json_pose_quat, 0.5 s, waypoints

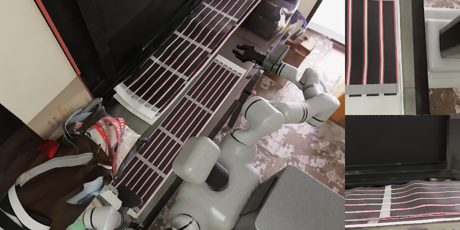R 227 -600 312, 98 -6 -18, -7 -100 0, 29. L 163 234 120, -16 -13 -98, -99 3 16, 28. Camera 11 203 1242, 25 -35 -90, -81 -58 0
{"right": {"position": [0.227, -0.600, 0.312], "rotation": [0.020, 0.766, -0.026, 0.641], "gripper": 0.029}, "left": {"position": [0.163, 0.234, 0.120], "rotation": [0.105, 0.695, -0.711, -0.011], "gripper": 0.028}}

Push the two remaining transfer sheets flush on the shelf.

{"done": true}
